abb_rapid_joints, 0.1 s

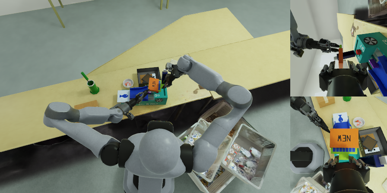R joints 58 58 -91 83 62 -34 -63, 526 -53 251, 2 37 -93, 100 -4 0, 36. L joints 125 27 -55 -129 10 23 -36, 462 59 263, 72 -69 -10, 0 14 -99, 47. Camera -95 41 1249, 46 3 -89, 6 -100 0
T_ROB_R: MoveAbsJ [58.0,58.1,-91.0,82.8,61.8,-34.2,-62.5], vmax, fine, tool0;
T_ROB_R: g_MoveTo 35.7;
T_ROB_L: MoveAbsJ [125.4,26.7,-54.8,-129.4,10.3,23.1,-36.2], vmax, fine, tool0;
T_ROB_L: g_MoveTo 47.1;

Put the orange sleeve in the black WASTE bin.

T_ROB_R: g_MoveTo 0.0;
T_ROB_L: MoveAbsJ [128.0,31.5,-58.8,-127.0,7.1,24.3,-36.2], vmax, fine, tool0;
T_ROB_L: g_MoveTo 48.2;
